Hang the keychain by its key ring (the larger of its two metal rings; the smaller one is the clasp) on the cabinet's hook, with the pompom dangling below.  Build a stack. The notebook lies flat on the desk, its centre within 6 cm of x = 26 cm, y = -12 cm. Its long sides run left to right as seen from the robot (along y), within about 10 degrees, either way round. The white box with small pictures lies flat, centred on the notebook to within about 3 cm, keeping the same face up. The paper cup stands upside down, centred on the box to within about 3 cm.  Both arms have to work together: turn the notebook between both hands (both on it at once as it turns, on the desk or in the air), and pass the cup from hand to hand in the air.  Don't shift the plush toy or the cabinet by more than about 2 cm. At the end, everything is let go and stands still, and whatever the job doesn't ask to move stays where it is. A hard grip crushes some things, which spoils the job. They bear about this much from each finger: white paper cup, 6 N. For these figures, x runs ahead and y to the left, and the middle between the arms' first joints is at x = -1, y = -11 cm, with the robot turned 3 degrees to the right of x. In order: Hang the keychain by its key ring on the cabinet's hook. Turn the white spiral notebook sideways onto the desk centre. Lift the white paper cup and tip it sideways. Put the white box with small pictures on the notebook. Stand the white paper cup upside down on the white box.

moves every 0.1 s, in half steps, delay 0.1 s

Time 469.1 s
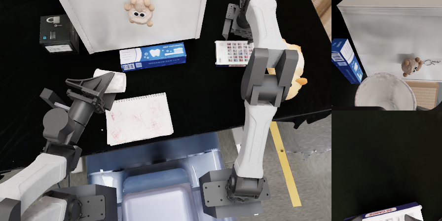C571 R557705386509593535597499477074 L458664329537505593500400505066

R483520470485500505500
R484520475485500503500
R484520475487500504500
R485520473485500503500
R486520475487500504500
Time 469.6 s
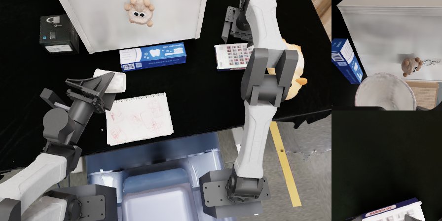C571 R556705382508595529597499477074 L458664329537505593500400505066

R488518479489500504500
R487520483491500502500
R488520486491500502500
R488520486491500502500
R488520486491500502500
R488520486491500502500
R490518488491500502500
R490518490494500501500
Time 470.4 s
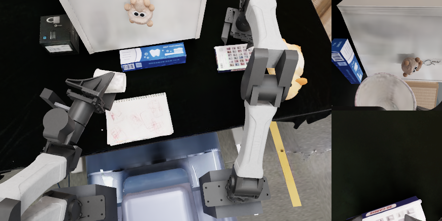C571 R556705381507596527597499477074 L458664329537505593500400505066

R491518492
R495518493
R495518493
R495518493
R496502497496496501500
R500486500496492501500
R499480514500482500500
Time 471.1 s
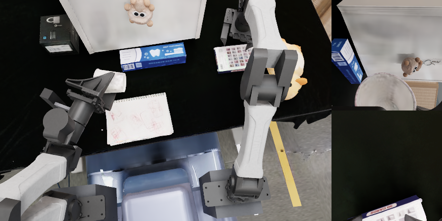C571 R554705379507597524597499477074 L458664329537505593500400505066

R508478542511472498500
R513486549515466497490
R512498543511464496490
R513506537509466496500
R514508531507474495500
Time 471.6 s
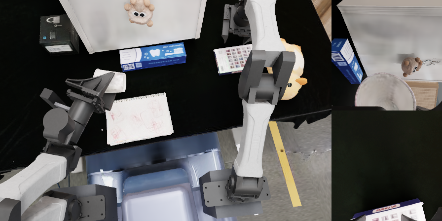C571 R553700382501596527600501491063 L458664329537505593500400505066

R513506529507476495494
R514502531509474496494
R514500535509472496500
R514502533509474496500
R515506529507482495500
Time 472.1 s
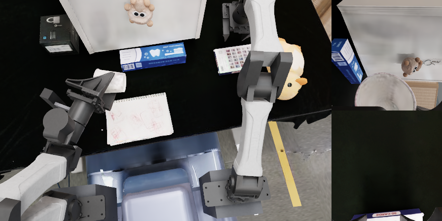C571 R552700385497596529600502505058 L458664329537505593500400505066

R514508521507488495500
R517506519505492495500
R515506517505494495500
R515506517505494495500
R515506517505496495500
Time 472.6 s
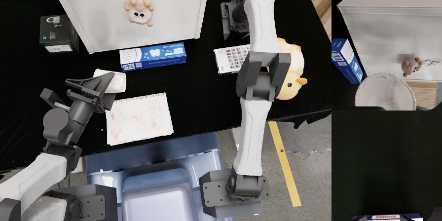C571 R552700386495596529599502510058 L458664329537505593500400505066

R515506515505496497500
R514502513
R511500508
R507498505
R506498503
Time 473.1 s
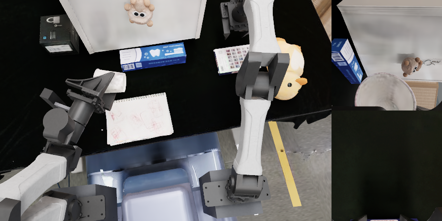C571 R553701387495595530599501513058 L458664329537505593500400505066

R504498501
R504500499
R505502497
R505502497
R503502496
R503502496
R503502496
R503502496
R503502496
R503502496
R503502496
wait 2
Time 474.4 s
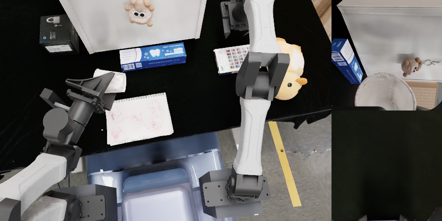C571 R553701388495595531599500513058 L458664329537505593500400505066

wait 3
R499510496496498499500
R497522493492496499500
R498532489488494498500
R496540491488494498500
R497532493494494497500
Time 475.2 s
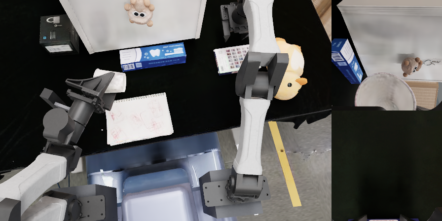C571 R553705386495596526599501514058 L458664329537505593500400505066

R497518493
R501506484496500497500
R503492474492504499500
R507492463486508497500
R510492455484514497500
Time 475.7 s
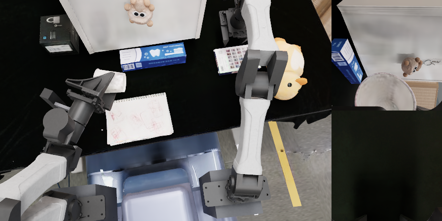C571 R553709385496597524599501514057 L458664329537505593500400505066

R513492443482520497500
R513492439484524499500
R511492431488528500500
R509492429492530499500
R504492425492530499500
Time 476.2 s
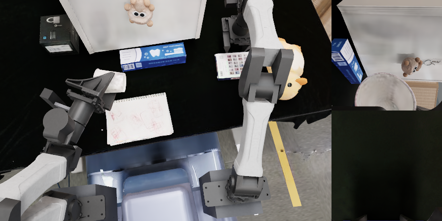C571 R555709375498599516600501505057 L458664329537505593500400505066

R500492427494528499500
R497492430498526500500
R493490429498524500500
R489492429496520501500
R488490433498518500500
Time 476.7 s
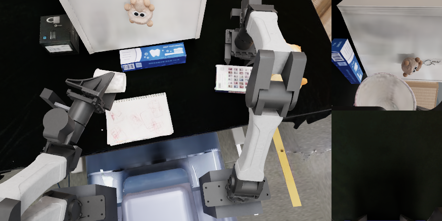C571 R555709362501599515600500491057 L458664329537505593500400505066

R486490432498514500500
R484490432498512500500
R484490434498508500500
R484490436500506500500
R482490435
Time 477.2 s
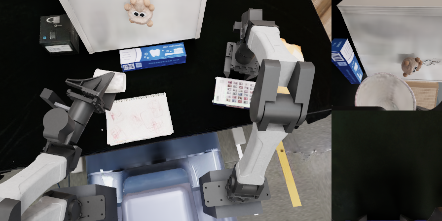C571 R553709349502599514599500483057 L458664329537505593500400505066

R480490435
R479490439500498500500
R480490445
R479490451500494500500
R478490457502492500500
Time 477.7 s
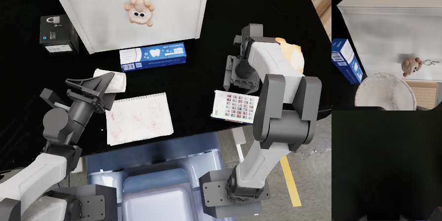C571 R552709336503599513598500481057 L458664329537505593500400505066

R478488465502492500500
R481486472502492500500
R484478489504492501500
R487470502504494501500
R489442514504494501500
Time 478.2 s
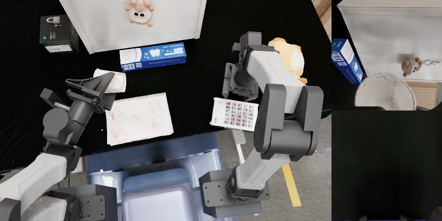C571 R551709330503599512598500482057 L458664329537505593500400505066

R491414527506494499500
R496394532515496505500
R503388527524500511500
R510402492527504521500
R516416468529510532500
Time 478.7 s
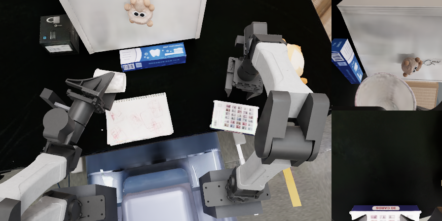C571 R551697329500600510598501482057 L458664329537505593500400505066

R511438463525508531500
R504458448520508536500
R503468442520508543500
R506472436524510547500
R507474442528510546500
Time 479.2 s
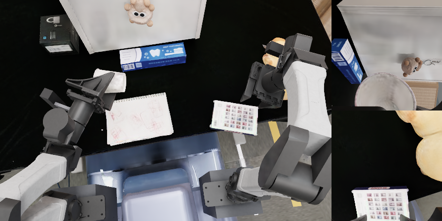C571 R558689318483596523592523469057 L458664329537505593500400505066

R501480449532508547500
R503486454532506547500
R504490458534506547500
R507492465536508545500
R508500469537508544500
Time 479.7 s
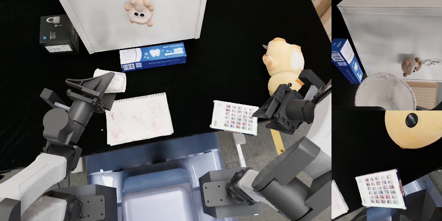C571 R563688305462584539574553459057 L458664329537505593500400505066

R509510471537508544500
R513518474537510540500
R519522477538512538500
R519530485536512533505
R520534492534510527505
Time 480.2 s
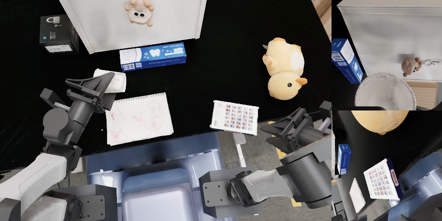C571 R567693296444561556546579460058 L458664329537505593500400505066

R515530497531508518500
R514524503526506513500
R511520504521506510500
R511516506517506507500
R513512507515506507500
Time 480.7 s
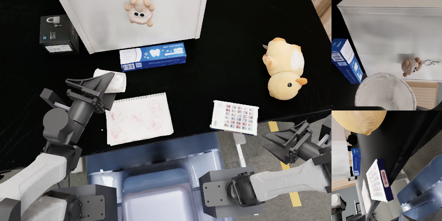C571 R569700294439544566530590468062 L458664329537505593500400505066

R515510507513506505500
R517510505511506504500
R519510506512506502500
R521510508510506502500
R521506508510506500500
